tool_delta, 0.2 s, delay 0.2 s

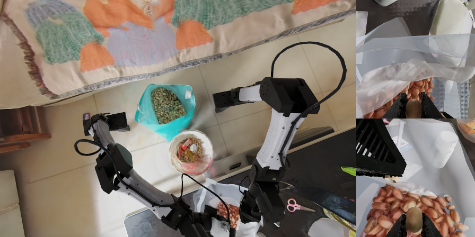R 186 671 -313, 87 44 -23, -17 -18 -97, 15. L 250 667 -298, -12 57 -82, -46 -76 -46, 15. Camera 1168, 0 99 13, 100 0 0

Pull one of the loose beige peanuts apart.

R496489488482465544496 L493510524492501562496
